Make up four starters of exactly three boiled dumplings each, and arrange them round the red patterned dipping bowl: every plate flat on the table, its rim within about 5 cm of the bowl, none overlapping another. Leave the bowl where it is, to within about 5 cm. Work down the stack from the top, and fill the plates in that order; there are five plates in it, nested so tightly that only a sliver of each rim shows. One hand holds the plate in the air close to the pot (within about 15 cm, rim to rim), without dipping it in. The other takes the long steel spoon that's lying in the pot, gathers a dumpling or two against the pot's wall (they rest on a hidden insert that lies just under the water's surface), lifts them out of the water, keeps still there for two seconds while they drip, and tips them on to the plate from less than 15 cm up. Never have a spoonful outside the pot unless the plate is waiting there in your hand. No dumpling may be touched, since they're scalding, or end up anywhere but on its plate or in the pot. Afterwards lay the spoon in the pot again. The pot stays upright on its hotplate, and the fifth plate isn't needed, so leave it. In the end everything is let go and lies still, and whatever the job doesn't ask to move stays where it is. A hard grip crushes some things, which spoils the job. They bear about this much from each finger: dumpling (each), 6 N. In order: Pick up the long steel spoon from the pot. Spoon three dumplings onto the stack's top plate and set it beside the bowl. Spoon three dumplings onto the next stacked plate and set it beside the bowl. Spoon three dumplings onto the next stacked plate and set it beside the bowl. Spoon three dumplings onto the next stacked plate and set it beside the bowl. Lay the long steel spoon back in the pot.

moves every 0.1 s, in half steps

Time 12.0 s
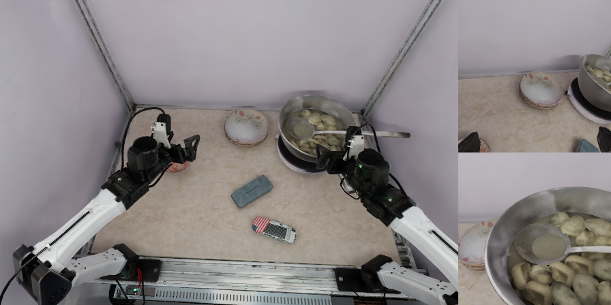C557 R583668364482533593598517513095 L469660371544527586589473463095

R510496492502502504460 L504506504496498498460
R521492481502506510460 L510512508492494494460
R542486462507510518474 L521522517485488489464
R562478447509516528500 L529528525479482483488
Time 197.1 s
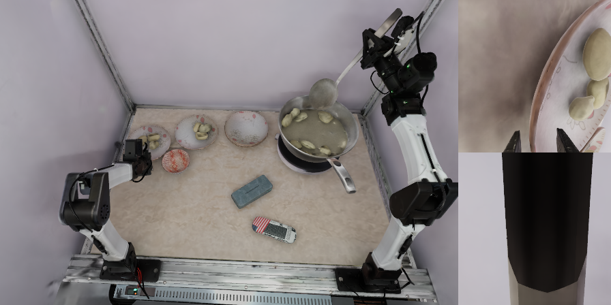C557 R601608422463470588591508541009 L412734393493578562492438578027

L503488486
L503474488
L503460486
L505452484
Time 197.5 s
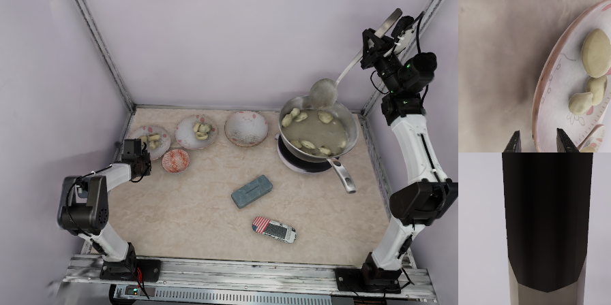C557 R601608422463471588591508541009 L412730391493579561492438578027

L505444482
L507438480
L511426483
L517418485496502500500
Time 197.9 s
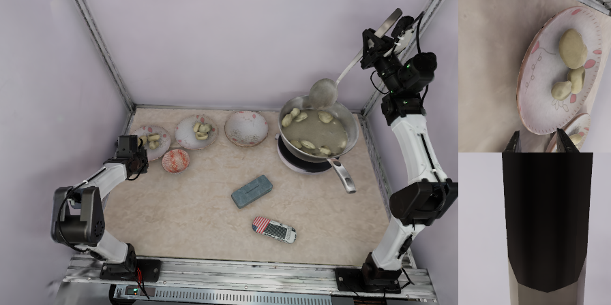C557 R601608422463471588591508541009 L412720390493578563492437577027

L542430490494506500500
L566444495494510500500
L568470493492510500500
L572486495490510500500
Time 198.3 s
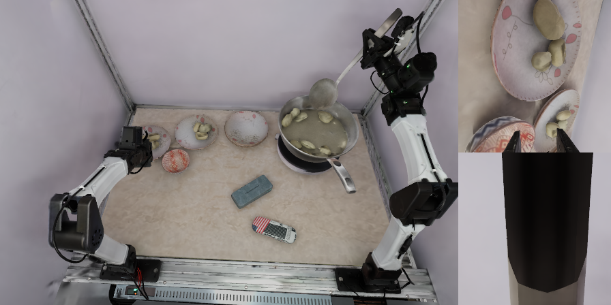C557 R601608422463471588591508541009 L422710390498578563498437577027

L570488499492508502500
L580486506492510502500
L589494510492510502500
L589508510492510502500
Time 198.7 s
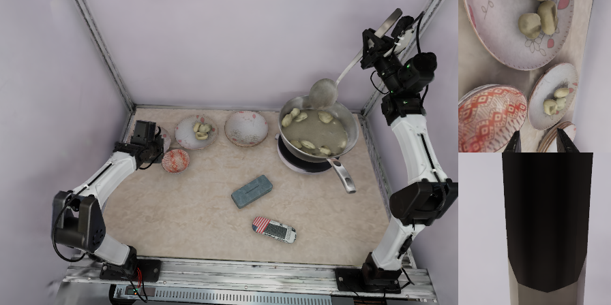C557 R601608422463471588591508541009 L435705392504578563504437577027

L584516508490510504500
L584520508492510504500
L587518512492510504500
L587518514494510504500
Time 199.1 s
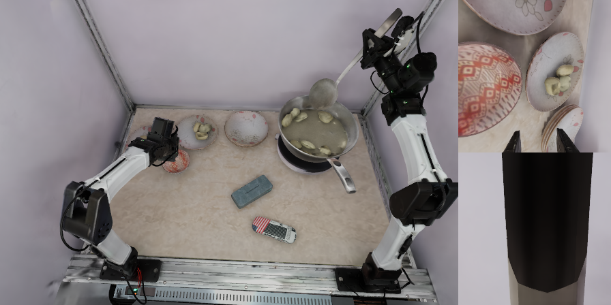C557 R601608422463471588591508541009 L450705393509579561511439578027

L589518514494512504500
L589518514494512504500
L589518512494512504500
L591520512494512504500
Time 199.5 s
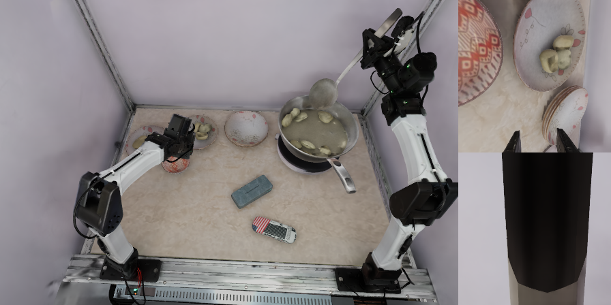C557 R601608422463471588591508541009 L465705396515579559519439577027

L591522512494512504500
L591522512494512504500
L591522512494512504500
L591522510494512504500
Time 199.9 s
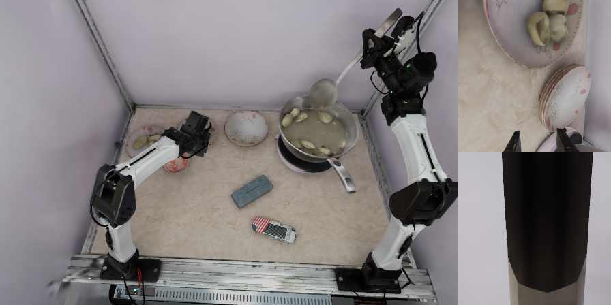C557 R601608422463471588591508541009 L480706399520580557525439576027

L590524508494512506500
L562524503494508506500
L554526502494508506500
L546526500494506506500
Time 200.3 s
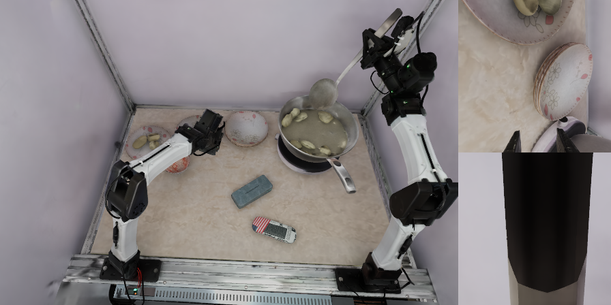C557 R601608422463471588591508541009 L490706400524580555530440574027

L552524504494508504500
L554526500494508504500
L546528496494508506500
L536528494494506506500
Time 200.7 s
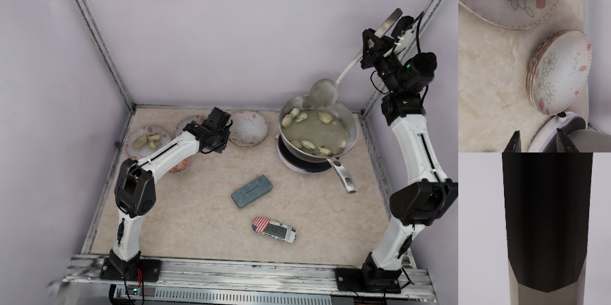C557 R601608422463471588591508541009 L497706401526580554532440573027

L530526495494506506500
L526526495494506506500
L526526495494506504500
L526526495494506504500
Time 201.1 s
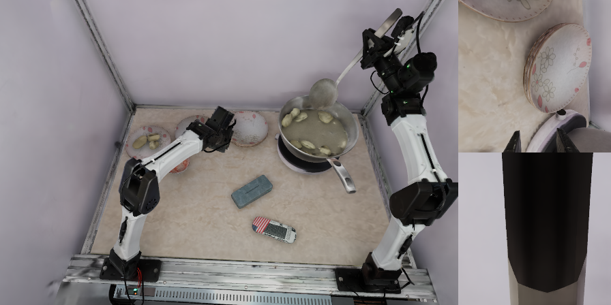C557 R601608422463471588591508541009 L500706402526580554533440573027

L528526495494506504500
L526526495494506504500
L522526493496506504500
L516528489494504506500
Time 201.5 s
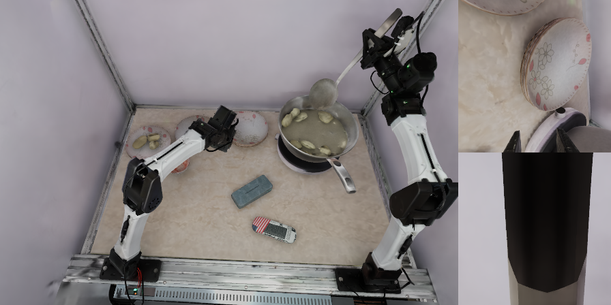C557 R601608422463471588591508541009 L502706403527580553534440573027

L512526489496504506500
L512526491496504506500
L512526493496504504500
L510524494496502504500
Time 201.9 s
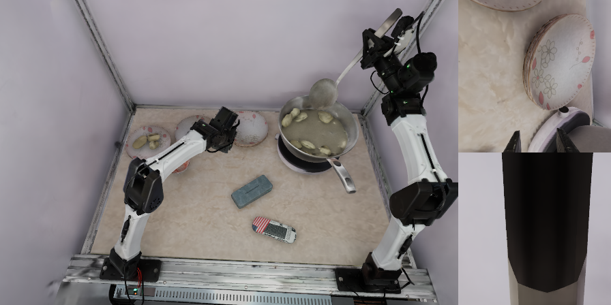C557 R601608422463471588591508541009 L503708402526581552536442573027

L506516496
L502504498
L498494502
L498492504
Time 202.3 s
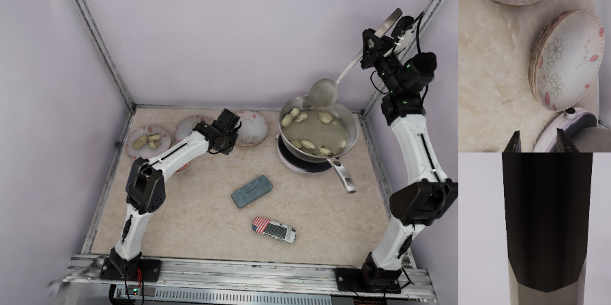C557 R601608422463471588591508541009 L504710401526582551537443573027

L498494502
L498494502
L498496502
L498496502
L498496502
L498496502
L498496502
L500504506500500500517
L503512512502500500517
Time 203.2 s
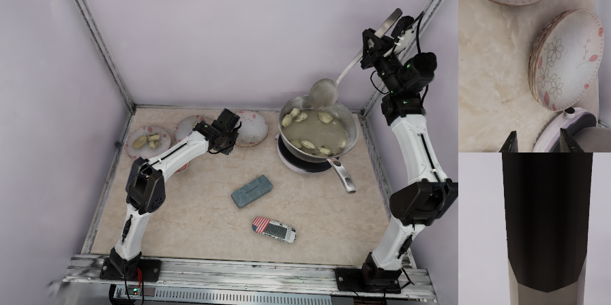C557 R601608422463471588591508541009 L504710401526582551537443573038

L507532524500500500512
L513556531
L518574541
L518578541
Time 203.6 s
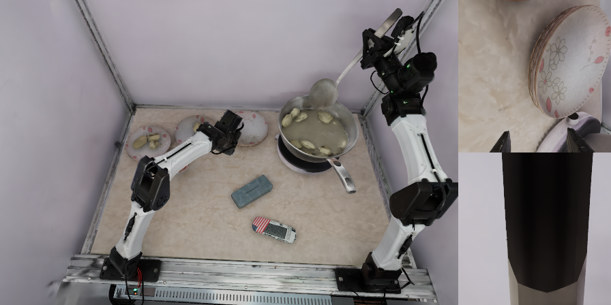C557 R601608422463471588591508541009 L506717404525583550537444574044

L514560537
L512542538
L512528534506500496500
L511526532506500496500
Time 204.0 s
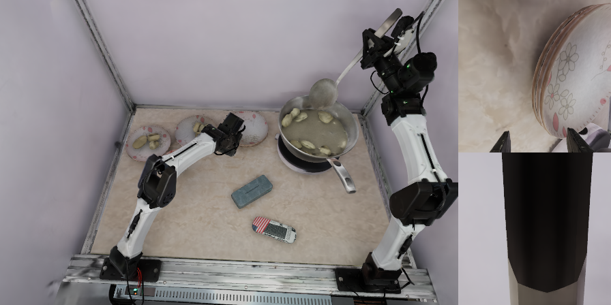C557 R601608422463471588591508541009 L507723408525583550537444574044

L509526526
L509528524
L507526522
L505524522
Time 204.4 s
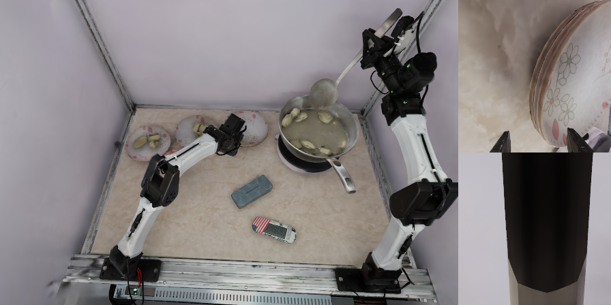C557 R601608422463471588591508541009 L509726409525582551537443574044

L503522520
L501522520
L503522520
L501518516
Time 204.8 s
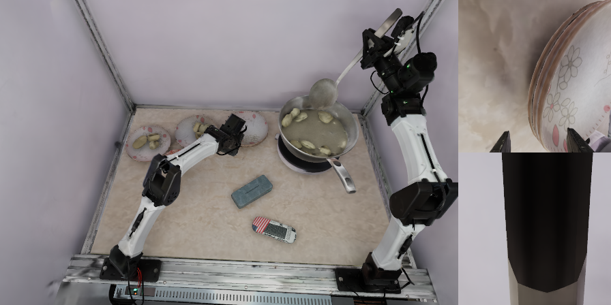C557 R601608422463471588591508541009 L509728411525582551537443574044

L501516514
L501512512
L501512512
L500512510
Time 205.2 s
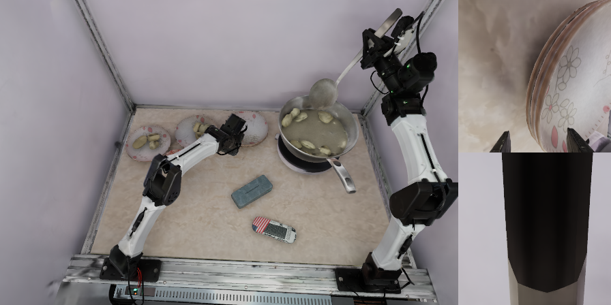C557 R601608422463471588591508541009 L510728411525582551537443573044

L498514510
L498514508
L498510506
hold
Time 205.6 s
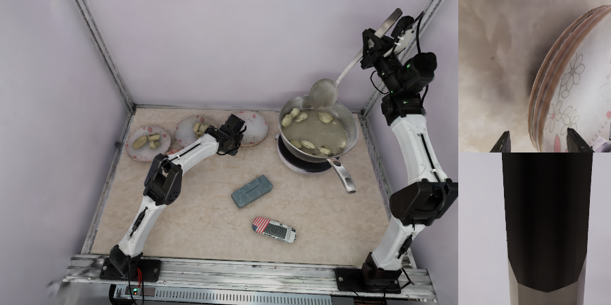C557 R601608422463471588591508541009 L509730413525582551537443573044

L504498500
L506496498
L504498496
L504498496
L504498496
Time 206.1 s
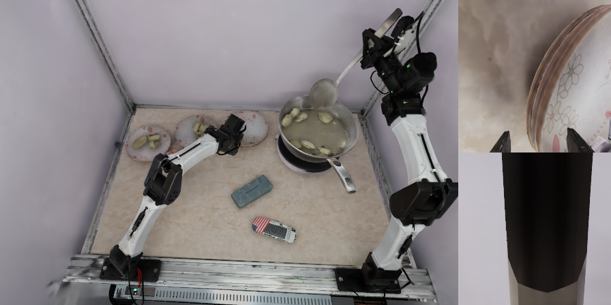C557 R601608422463471588591508541009 L509730413525582552537442573044

L502498496
L502498496
hold
L500498498500500500460
L498498498500500500460
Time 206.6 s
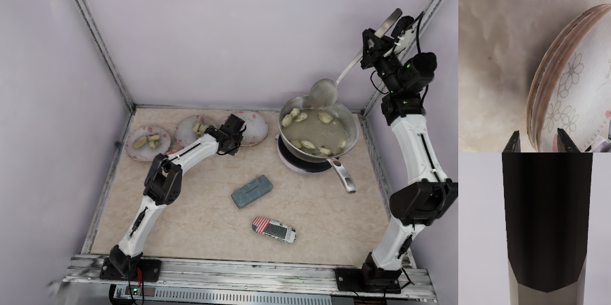C557 R601608422463471588591508541009 L509730413526582552537442573016

L498498498500500500473
L496498498
L498498496
L498498498
L498498496
L496498498
L496500498
L498498498
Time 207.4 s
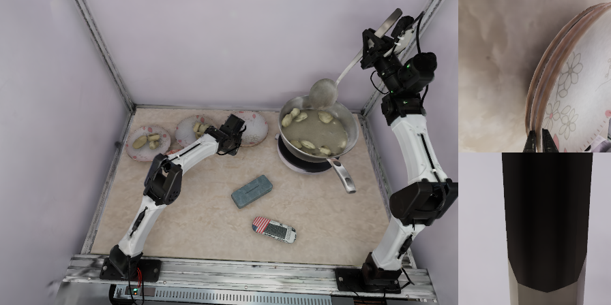C557 R601608422463471588591508541009 L509730413526582552537442573003

L498498496
L498498496
L498498496
L498498496
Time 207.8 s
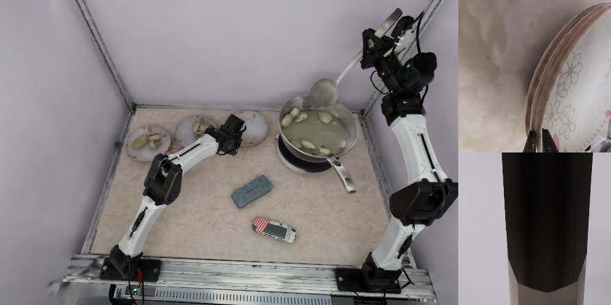C557 R601608422463471588591508541009 L509730413526581552537442573003

L498498498
L496498498
L496498498
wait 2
L502492502500500500498
L504484506502500498498
L511466516508500494498
L519446527513500487498
L524418535521500483498
L526390543527500479498
L520358545533500474498
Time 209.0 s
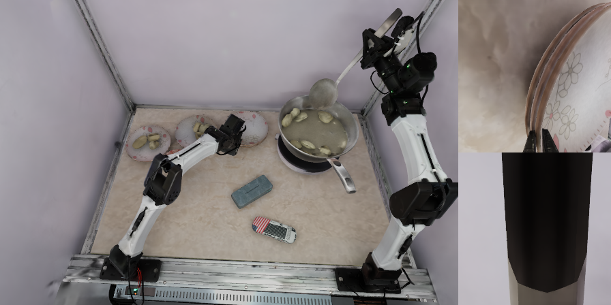C557 R601608422463471588591508541009 L509729413526582551537442573003

L520360545531500475498
L520362545533500474498
L516336549539500472498
L520346551539500472498
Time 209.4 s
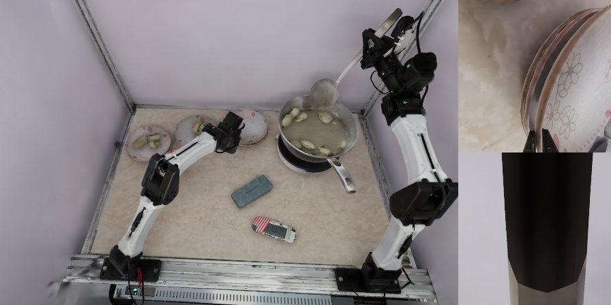C557 R601608422463471588591508541009 L508725412527581552536442573003

L522356549537500474498
L505356532537504474498
L491356512537506476498
L475364489535510476498
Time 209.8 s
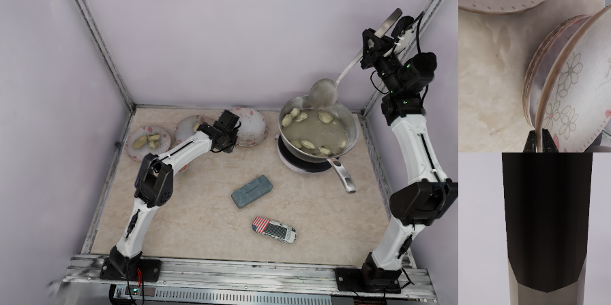C557 R601608422463471588591508541009 L503721408527582550537443573003

L475362485539512474498
L488364497543514472498
L496376496543516472498
L498388496541518474498
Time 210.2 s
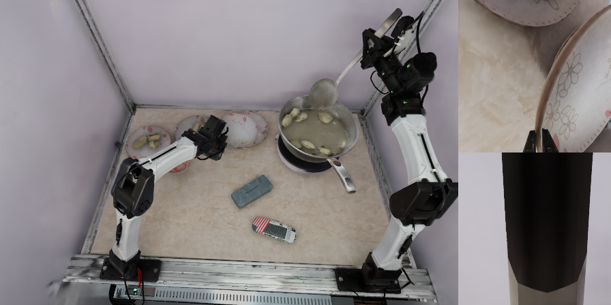C557 R601608422463471588591508541009 L494716397530582549541443571003

L496402490537518476498
L491406486535518476498
L489406486535518476498
L491408488537518476498
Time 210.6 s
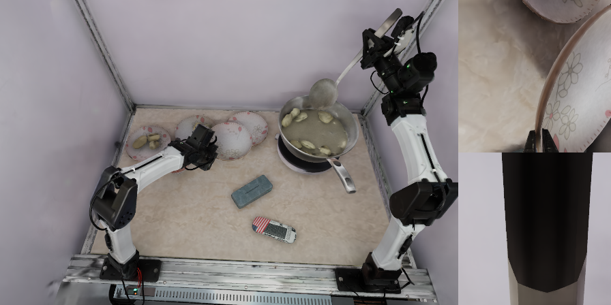C557 R601608422463471588591508541009 L485715385532583545547444569003

L491408488535518476498
L493414486535518478498
L495418486533518478498
L493424484533518478498
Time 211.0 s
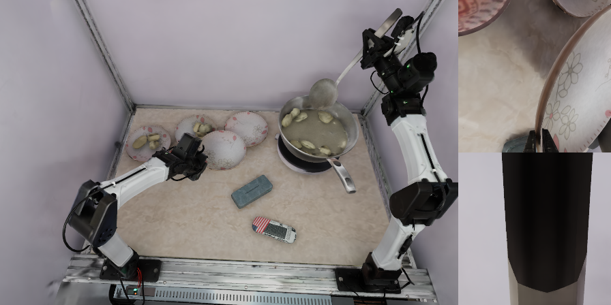C557 R601608422463471588591508541009 L478713374535583543551444566003

L491428482531520481498
L491432482529520481498
L489434480529520483498
L489440474525520483498
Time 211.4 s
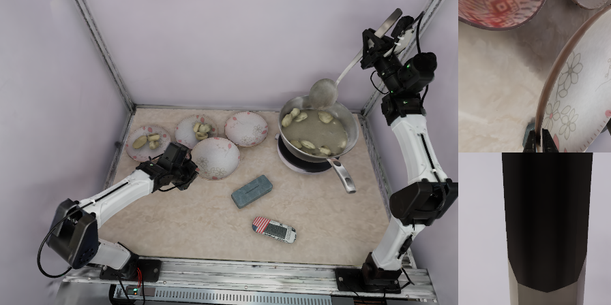C557 R601608422463471588591508541009 L470711363538582542555443561003

L487448471523520485498
L484452467521522487498
L482456465519522487498
L484456465519522487498
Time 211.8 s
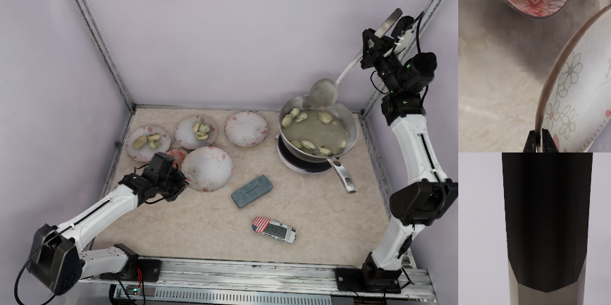C557 R601608422463471588591508541009 L462711352541582540559443557003

L484458463517522487498
L484462461518522489498
L484464461516524489498
L482470459514524489498
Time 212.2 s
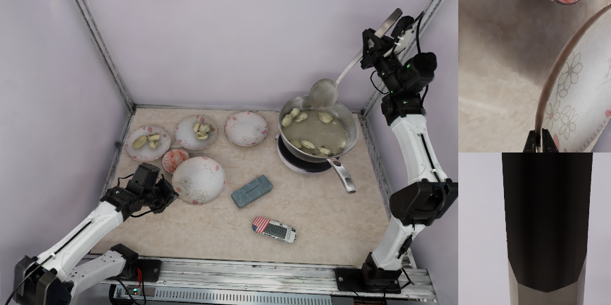C557 R601608422463471588591508541009 L454710341542582538563443553003

L480474457512524489498
L488478464512524489498
L497494472512522489498
L505510482512522489498
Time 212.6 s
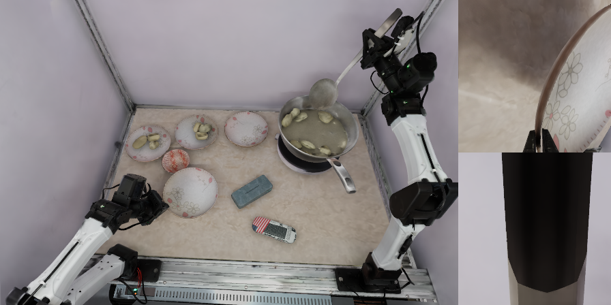C557 R601608422463471588591508541009 L447712331543583535567445550003

L516532499511518487498
L523542515513516487498
L531542531517512485498
L536528546523510481498
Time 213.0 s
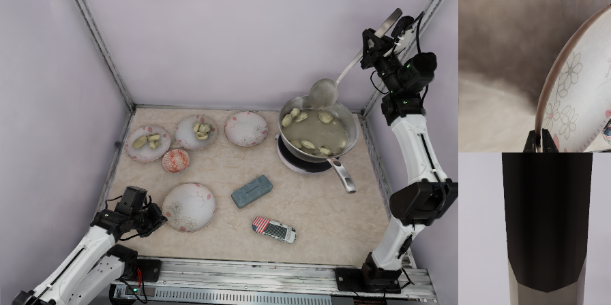C557 R601608422463471588591508541009 L444727324541587527570451552003

L541502558529508479498
L541490560529508479498
L539486556525508479498
L536490548521508481498
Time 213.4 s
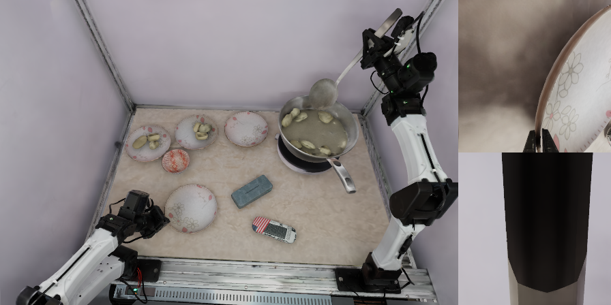C557 R601608422463471588591508541009 L445731326543585530569447549003

L534486544519508483498
L530486539515508485498
L525488531513506487498
L523492527510506490498
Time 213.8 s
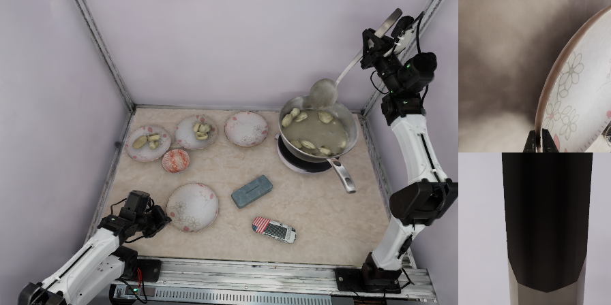C557 R601608422463471588591508541009 L446733327545584532569445548003

L521496523508506490498
L519498519506506492498
L519498517506506492498
L517498515504504492498
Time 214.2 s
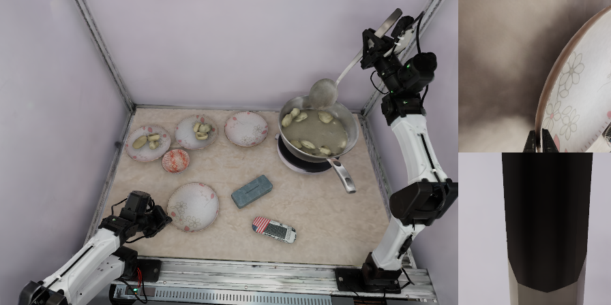C557 R601608422463471588591508541009 L447733327546583532568444547003

L517496515504504492498
L517496515504504494498
L517496515504504494498
L517496515504504494498
L513496513504504494498
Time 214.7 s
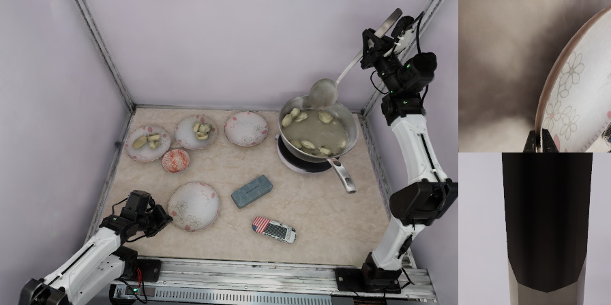C557 R601608422463471588591508541009 L447733328547582532568443546003

L511496512504502494498
L506496508
L508494506
L506494506
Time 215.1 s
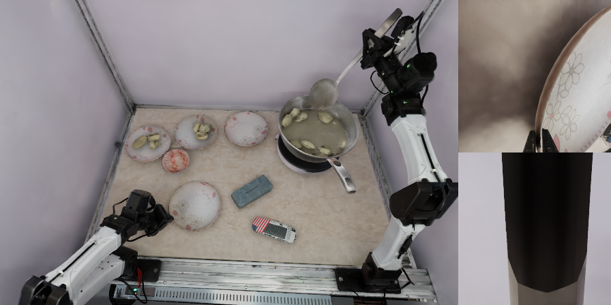C557 R601608422463471588591508541009 L448733329548582532568442546003

L504494504
L504494504
L504494504
L504494504
L504496504
L502496504
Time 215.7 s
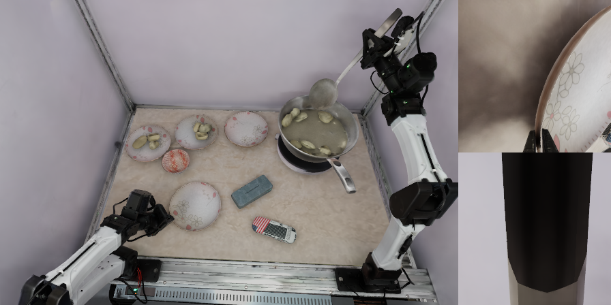C557 R601608422463471588591508541009 L448734329548581532568442545003

L502496504
L502496502
hold
hold
hold
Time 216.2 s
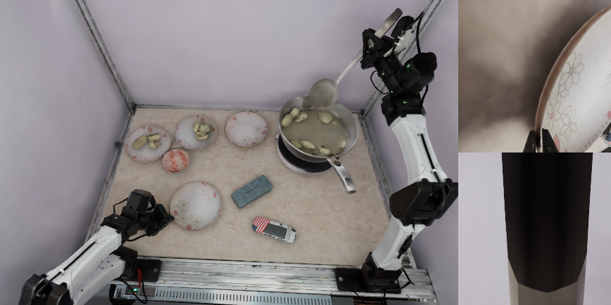C557 R601608422463471588591508541009 L448734329549581532568442545003

L500498502500500502522
L500498502500500502522
L498500502500500502518
L492504498
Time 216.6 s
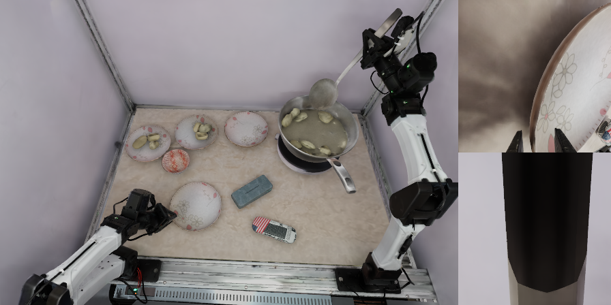C557 R601608422463471588591508541009 L449733330551580533567440544023

L492504496496498504500
L492504496496498504500
L494504496496498504500
L494504496
L496508498
L498512502
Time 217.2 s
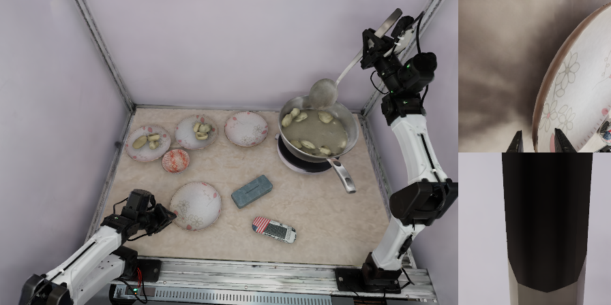C557 R601608422463471588591508541009 L449733329550580532567441544023

L500514504
L502518508
L504514508
L502512506
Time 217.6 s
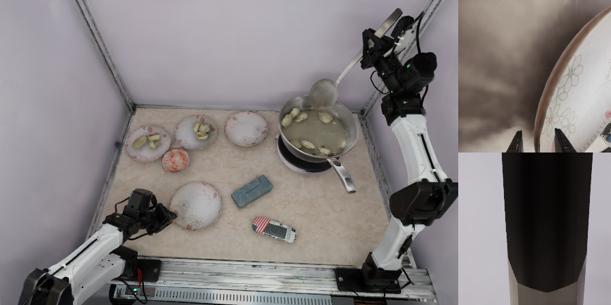C557 R601608422463471588591508541009 L449734330549581531568442545023

L500510504
L498510500
L498510500
L498512498
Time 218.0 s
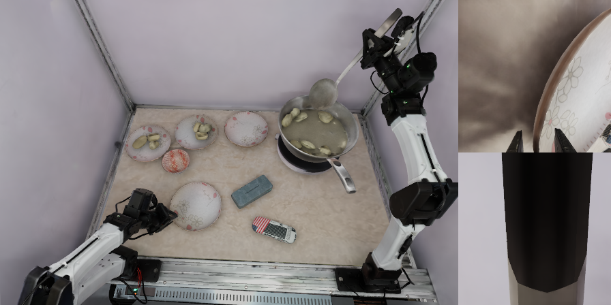C557 R601608422463471588591508541009 L449735330549581531568442545023

L498512498
L498510496
L500504500
hold
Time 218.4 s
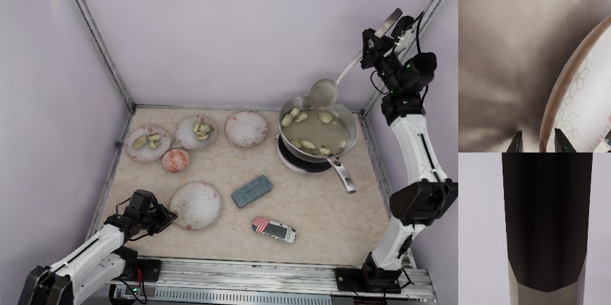C557 R601608422463471588591508541009 L449736330549581532567442546023

hold
hold
hold
hold
R512508497494498502493 L500500498500502500477
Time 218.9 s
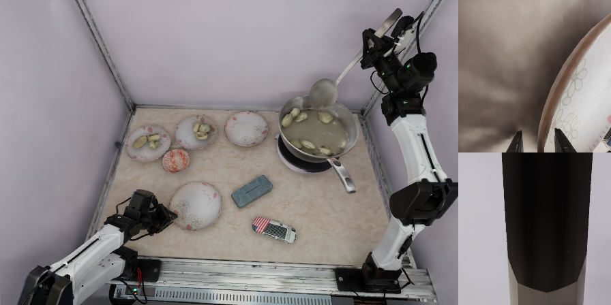C557 R601608422463471588591508541009 L449736330549581532567442545018

R524516495488498503493 L500500498500502500477
R547532488478498507493 L500500498500502500488
R569548481468498509493 L496504494498500502495
R563540477470498509493 L496504496498500502495
